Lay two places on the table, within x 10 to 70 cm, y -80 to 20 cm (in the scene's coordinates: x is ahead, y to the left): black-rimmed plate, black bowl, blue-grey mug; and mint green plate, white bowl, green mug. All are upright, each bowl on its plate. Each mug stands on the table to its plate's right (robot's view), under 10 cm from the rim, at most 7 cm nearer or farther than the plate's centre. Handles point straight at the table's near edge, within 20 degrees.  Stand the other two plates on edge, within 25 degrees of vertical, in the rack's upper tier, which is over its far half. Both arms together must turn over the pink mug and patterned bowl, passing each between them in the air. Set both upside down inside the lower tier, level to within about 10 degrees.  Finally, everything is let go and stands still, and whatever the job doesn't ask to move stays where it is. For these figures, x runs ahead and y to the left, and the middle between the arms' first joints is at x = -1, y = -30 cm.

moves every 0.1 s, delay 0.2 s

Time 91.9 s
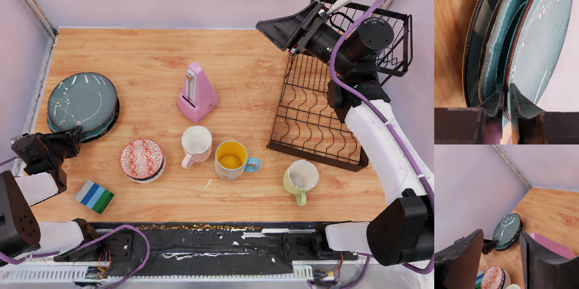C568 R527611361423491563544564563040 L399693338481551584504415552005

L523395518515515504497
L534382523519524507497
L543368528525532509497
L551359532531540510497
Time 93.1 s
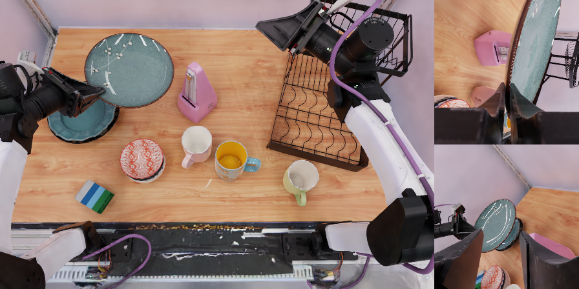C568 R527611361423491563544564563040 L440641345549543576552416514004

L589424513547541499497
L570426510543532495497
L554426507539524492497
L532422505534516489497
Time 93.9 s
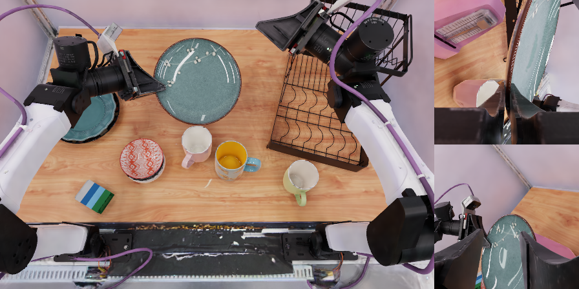C568 R527611361423491563544564563040 L471643347577537552555421474004

L511421507528508487497
L511425506526508488497
L509435505524507489497
L506447503520505491497
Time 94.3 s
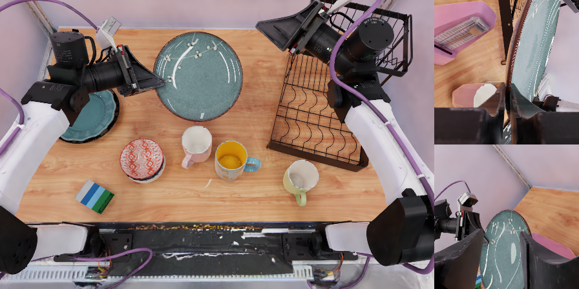C568 R527611361423491563544564563040 L472636348580531552552421467004

L504462503517503494497
L501473504513500496497
L499481506511499498497
L498487508509498499497
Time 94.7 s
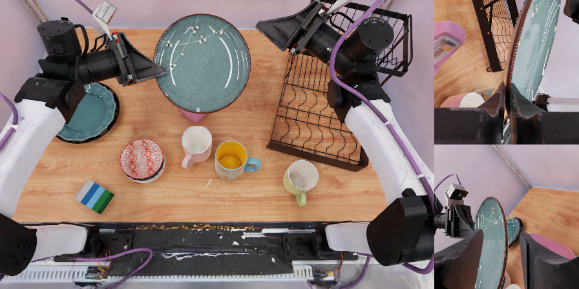C568 R527611361423491563544564563040 L474627347585520550544421456004

L498492508507497500497
L498496507504497500497
L499499505502497501497
L499501504
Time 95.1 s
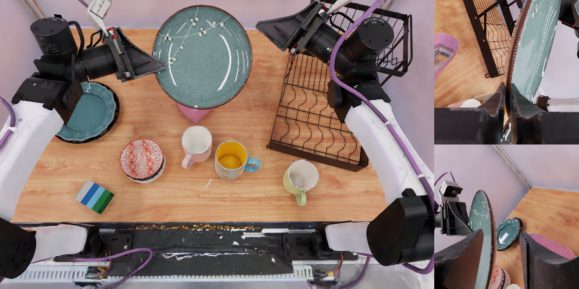C568 R527611361423491563544564563040 L474623348585515551543424451004

L499502503
L499502503
L499502502
hold
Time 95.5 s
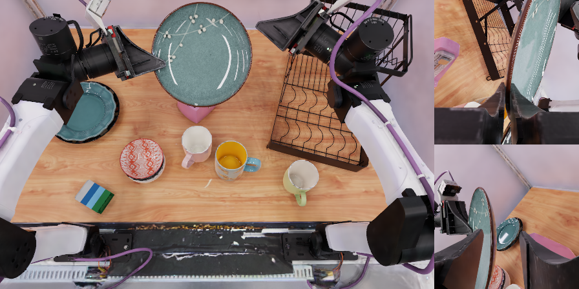C568 R527611361423491563544564563040 L474623349584515552544425451004

hold
R493500499 L501502498
R485500497500501499500 L501502498
R478503497 L501502498
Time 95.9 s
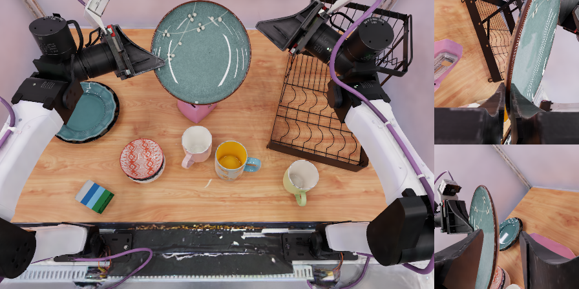C568 R527611361423491563544564563040 L474623349583515554545425452004

R476505499501503499500 L501501498
R478509503501505499500
R480514506501505500500
R482518507500505500500
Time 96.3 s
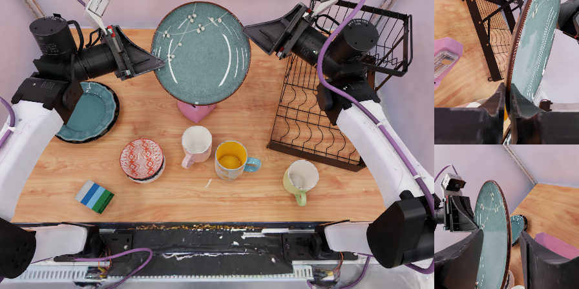C568 R518612359421491561543562565040 L474623349583516553545424453004

R484523509499505500500
R491520508499505500500
R498513507500505500500
R503508506501505500500
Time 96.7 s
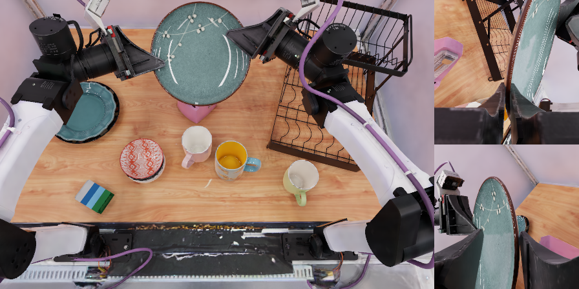C568 R511616359421492561544563564040 L474623349583516553545425452004

R505505505501504500500
R504506504501504500500
R503506503501503500500
R503506503
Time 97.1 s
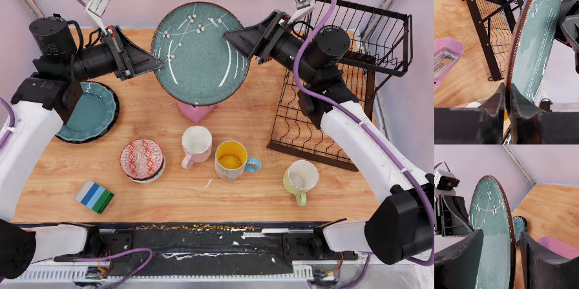C568 R511616360422492563545562564040 L474623349583516553545425452004

R502503501
hold
hold
R500499500500500500460
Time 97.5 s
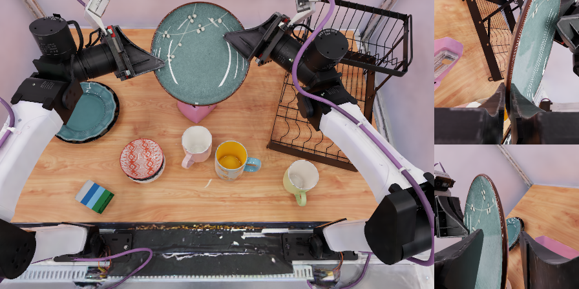C568 R511618361424492564546562563040 L474623349583516553545425452004

R500500499500500500460
R500500499499500500475
hold
R499500499499499501495
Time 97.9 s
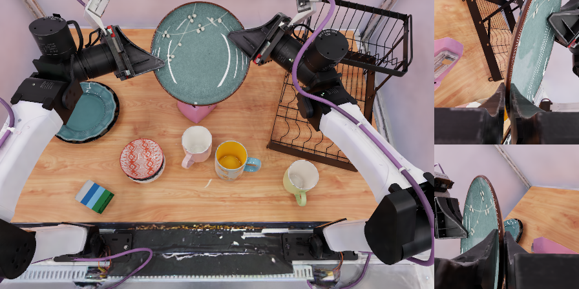C568 R512618361424491565547562563006 L473623349583516554545425452004

R499500499499499501495
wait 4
L500501500500501499527
L500501500500501499527
L500501500500501500523
R500494499 L500508500
R500494499 L500509501497500501500
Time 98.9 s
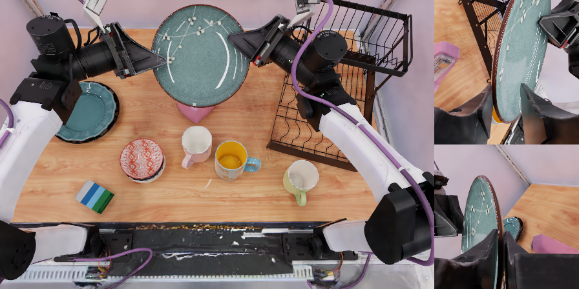C568 R512619361424493565547563562006 L474621349584513553543426449031

R500494499 L500509501497499501500
R500494499 L500509501497499501500
R500494500 L500509501497499501500
R500494500 L499508501497499501500
R500494500 L489505498497499501500
R500494500 L480501495497499501500
R500494500 L466500489496499501500
R501494501 L454498485496499501500
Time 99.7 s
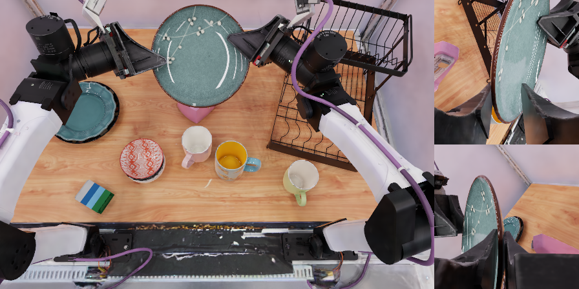C568 R511620360423493564546563562006 L473621349584513553543425450031

R510486501503502500495 L450513482492494500500
R519478500503503500496 L451530481487491499500
R536464502507509498496 L447554479481481496500
R551448503511515496496 L441571480476473493500
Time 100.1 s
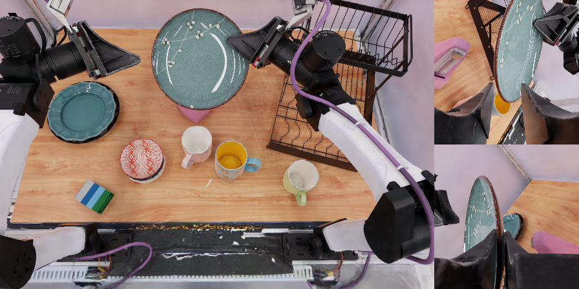C568 R511622360423496564547564561006 L458617344580511559546426451031

R565428503518524491496 L437580482474468490500
R571412500523530488496 L437577486475465488500
R574406498524534484496 L436575489476464486500
R576411499522537481496 L435576488477462483500
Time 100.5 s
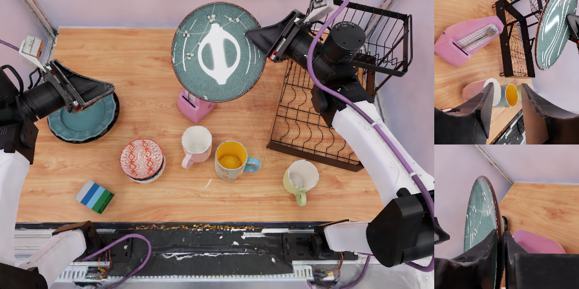C568 R526615365434499575562557555006 L440636336563518575549416479031

R578422503517539478496 L433575488479460482500
R581432506512541477496 L433575487481458481500
R583437506509542475496 L435574486482457480500
R584439507507543475496 L436575485483457480500
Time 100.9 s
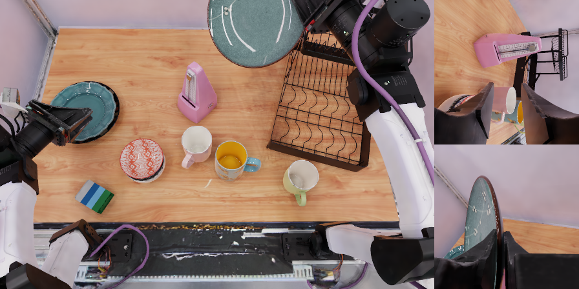C568 R546592367460494591585534540006 L420656330535524591537408511031

R586449509505544474496 L441572485485464481500
R587458509502546474496 L445570487488471483500
R587477509499546472495 L461561491491480488500
R585489508496546472496 L478554494494488492500
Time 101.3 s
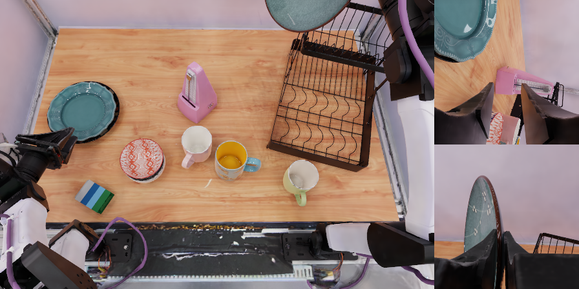C568 R567575371494493600599512507006 L402675325505532595512406531031

R580508505493544471496 L493533496497494497500
R576519504491542471496 L494517498500495500500
R569527502494534475496 L496511496499496500500
R565532504497528479496 L498514494497496498500
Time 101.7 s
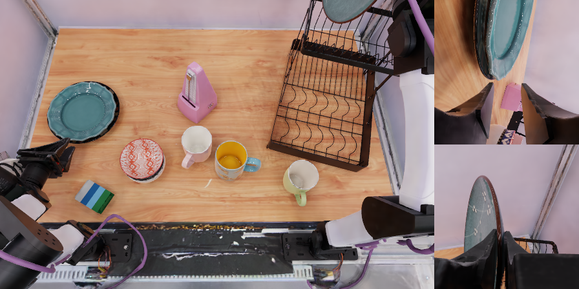C568 R588581377531502595594484470006 L397686325500535594504406535031

R553522505503519485496 L501518492494496495500
R542504503508513489496 L502520491494496494500
R526478500513507492496 L502519492494497494500
R514466498515504493496 L501513494495497496500
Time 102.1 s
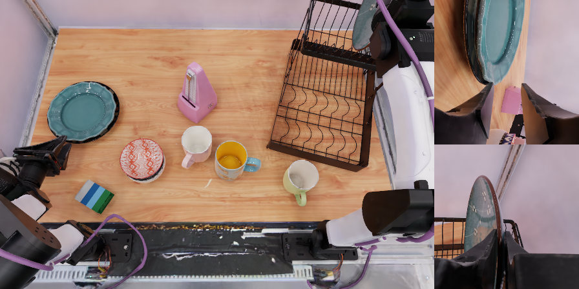C568 R603602380550509586583465456005 L397686324499533594505406533031

R510467496512503494496 L500506498497498498500
R508472495510503495496
R508476495509503495496
R508477494508503495496 L502499500
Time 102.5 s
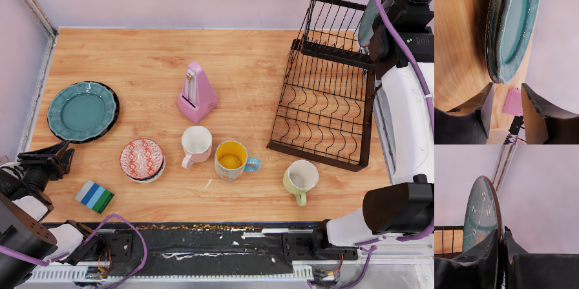C568 R605599381551503586581466453005 L396689323497537593501407537031

R508478495508503496496 L502498500
R506481495507502497496 L502498500
R504485495506501498496
R500489496504500499496
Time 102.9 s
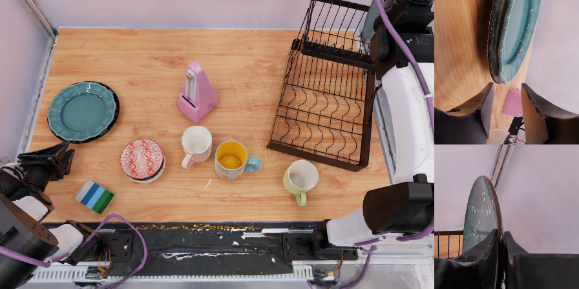C568 R607596381553498585579465450005 L397689323497538593500407538031

R498493497
R497494496
R498494496
R498495496
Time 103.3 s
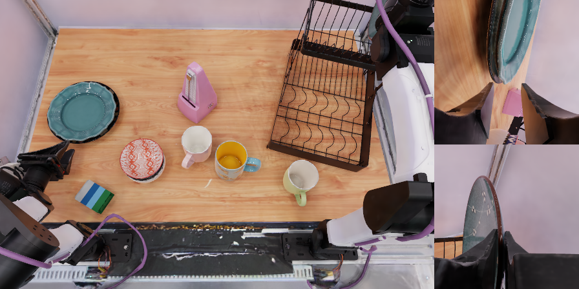C568 R608595381554496584578465448005 L397689323497538593500407538031

R495499494499497501496 L508502505
R492504493497496501496 L517504510
R493510495497496501496 L515503510
R494517499496496501496 L504500507
R494523504495497501496 L492498505502497502500
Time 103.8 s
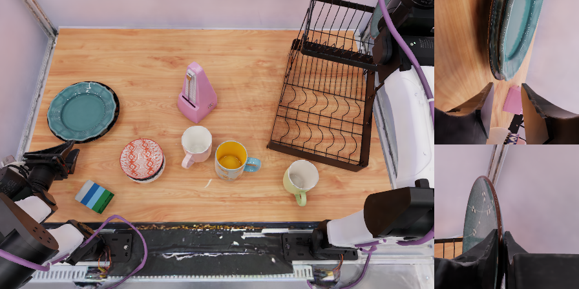C568 R607592377554494584578466448005 L403691324501539592501408539031

R494524508496496501496 L491498503502497502500
R494521508497497501496 L493499502501498502500
R495517506499497500496 L493498502501498502500
R494517505500497500496 L494499502
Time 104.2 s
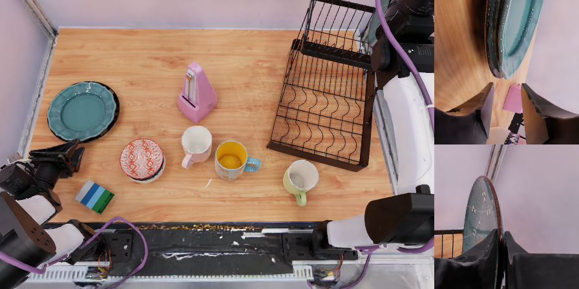C568 R607598377553498585578464450005 L403690325500538592501408538031

R493519504502497500496 L495499501
R493519504502497500496 L497499501
R493521505 L498499501
R493519505 L499498501
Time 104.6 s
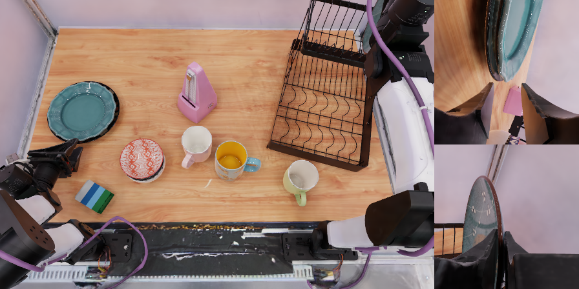C568 R607603377552497585579465450005 L401690325498538592501408538031

R493518505
R494513504
R495510503
R496507503
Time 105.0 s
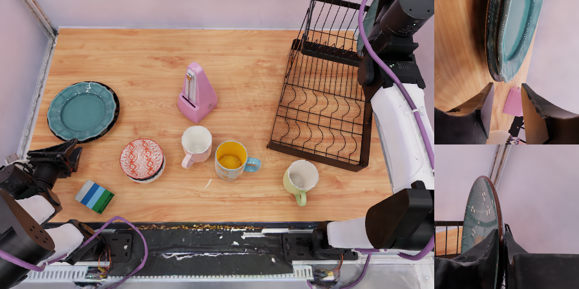C568 R606607378552496586580465450005 L401690325498538593501407538031

R496506502
R496506502
R496506502
R496506502
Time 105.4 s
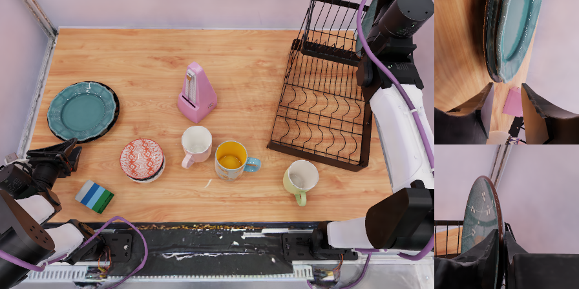C568 R606607378552496586580466450005 L401690325498537593501407538031

R496506502
R497504502
R499503501
R500502501
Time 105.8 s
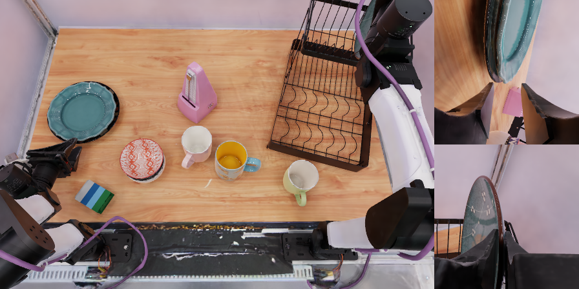C568 R605609378551497586580465451005 L401690325498538592501408538031

hold
R500502501
R500502501
R500502501
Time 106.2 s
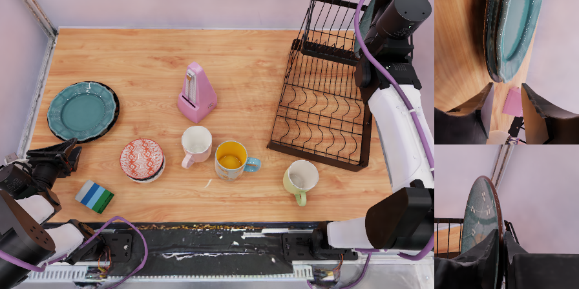C568 R605609378551497586580465451005 L401690325498538593501407538031

R500502501499500501536 L497498510502500502500
R500502501499500501536 L493497521504500503500
R500503501498500501530 L494498526504500503500
R500513502494500501500 L496500526503499502500
R494517498491500501500 L501503517501498500500
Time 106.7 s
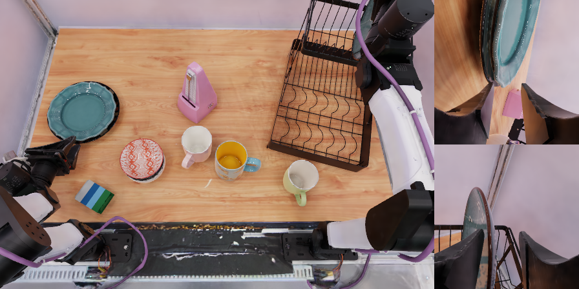C568 R605603377551490586580468449040 L399690329498537593502407537031

R488516492490500501500 L503508511499497499500
R478508481491500501500 L502508506499497499500
R472498471492500501500 L501506504
R470499478496496505500 L499503503
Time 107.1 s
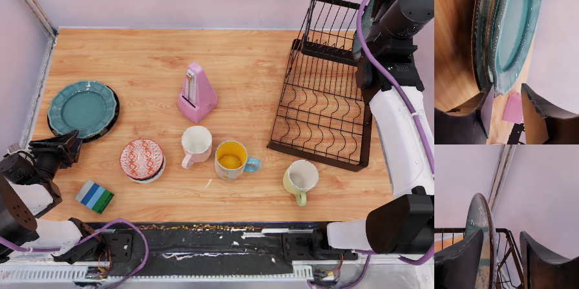C568 R602602376549491587581468451040 L401692333499538593502407538031

R471508492498491509500 L500503502
R466521513500482516500 L500503501
R457532529501472521500 L501503501
R444534534502463526500 L502503500
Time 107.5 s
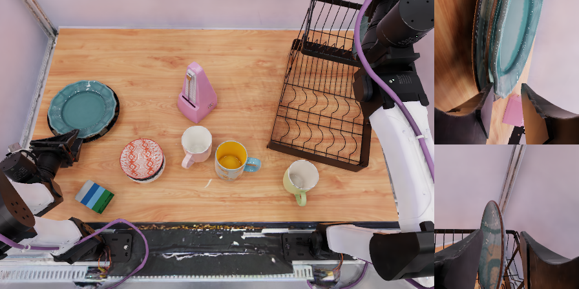C568 R593593369544487589585475454040 L400692333497537593503407537031

R435535535502458528500 L502503500
R431537530499455530500 L501503499
R428538525497453531500 L501503498
R428540515493451531500 L501503497
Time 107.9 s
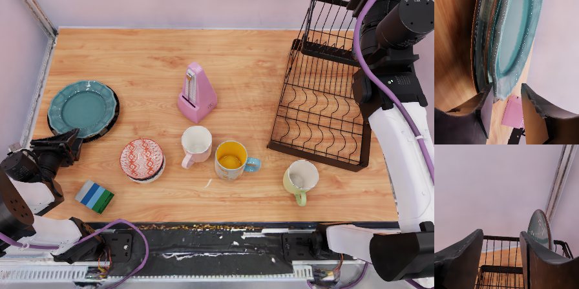C568 R577593375514482598599501486040 L400692334496537593502407537031

R430539507490451531500 L502503498
R434539497486451529500 L502502498
R436538489483451528500 L502503498
R441541480478450526500 L501503498
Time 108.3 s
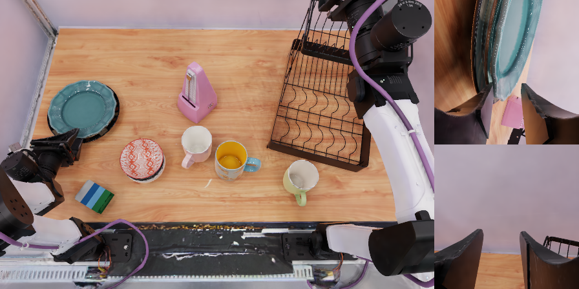C568 R556595376474479594591527531040 L400692334496536593502407537031

R445542473475450524500 L501502498
R451545470473454519500 L502502498
R455548469472458516500 L502502498
R460549478476470510500 L502502498
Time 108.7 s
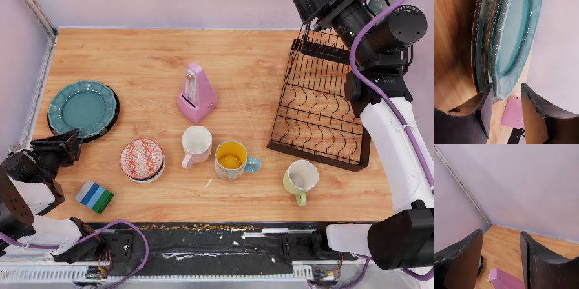C568 R539597367437479575560549563040 L400692334496536593502407537030

R463549488479480506500 L501502498
R474543497483489503500 L501502498
R484537503486494502500 L502502499
R495534508487498501500 L502502499
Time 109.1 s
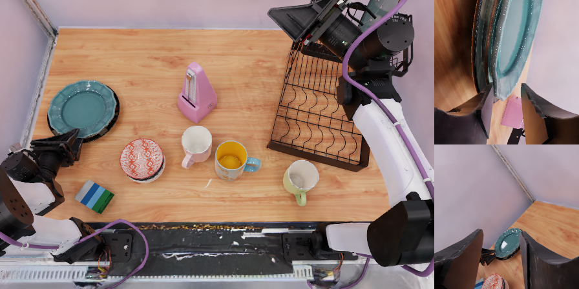C568 R528602359422482560540559570040 L400692334496536593502407537030

R499533511488499500500 L502502499
R499534511487500500500 L501502498
R499534511487500500500 L501502499
R500532510488500500500 L501502499
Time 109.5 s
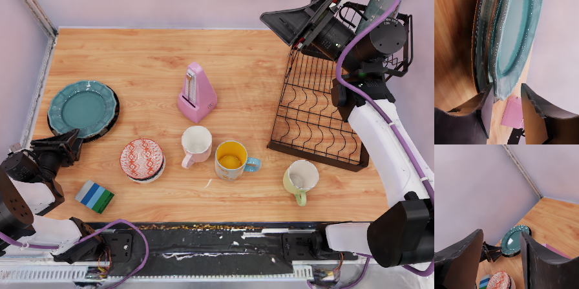C568 R527603359421481559538560570040 L400692334496536593502407537030

R500523507491500500500 L501502499
R500511503495500500500 L501502499
R500502500 L501502499
L501502499
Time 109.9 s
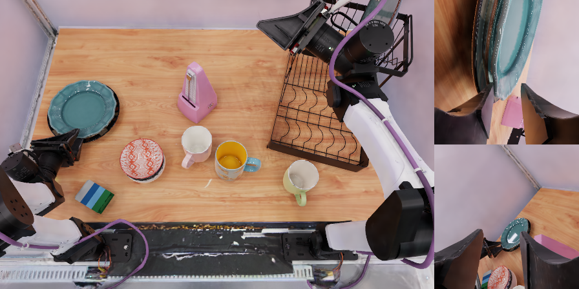C568 R527611361421488560538567564040 L400692334496537593502407537030

R501498499 L501502499
R501497499 L501502499
R500497499 L501502499
R500497499
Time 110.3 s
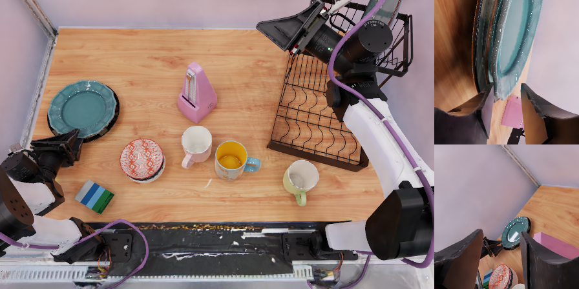C568 R527612361421488560538568563040 L400692334496537593502407537030

R500497499
R501497499
R500497499
R500497499
R500497499
R500497499
R500497499
R500497499
R500497499
R500497499
R500498499 L500501499500502500500
R500498499 L498501499500503501500
R500498499 L500502500
R500498499 L500503501499502500500
R500498499 L497502505499500500500
R500498500 L496502508499498500500
R500498499 L495500509
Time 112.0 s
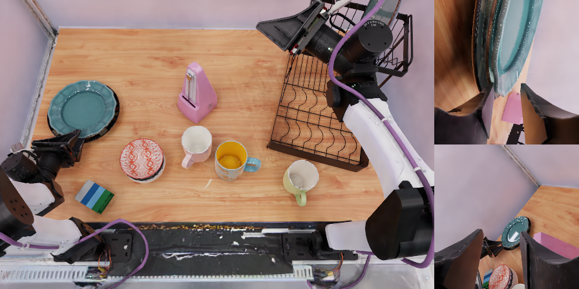C568 R527612361421488560538568563040 L401692333499536593502407537029

R500498500 L494497511499497500500
L493498514
L492499518500497501500
L491502520501496502500
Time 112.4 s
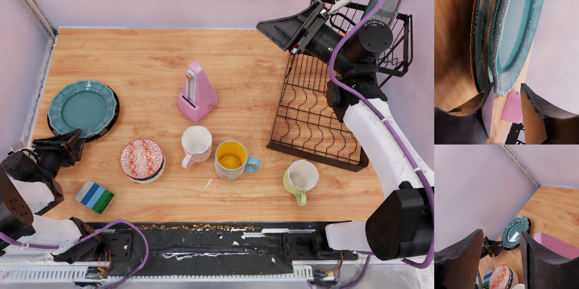C568 R527612361421488560538568563040 L402692334501537593501407537029

L490504522501496502500
L489503518501495503500
L488502513501495503500
L488501508501495504500
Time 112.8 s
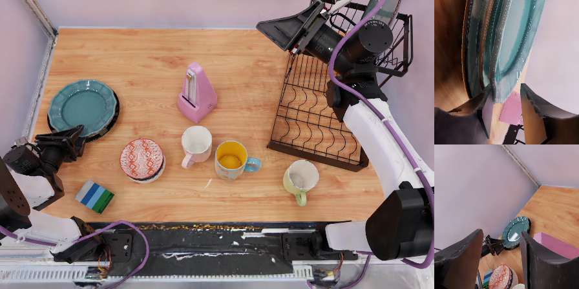C568 R527612361421488560538568563040 L403693338503538593500407538029

L488501507501495504500
L488501507500495504500
L488501507500495504500
L488501507500495504500
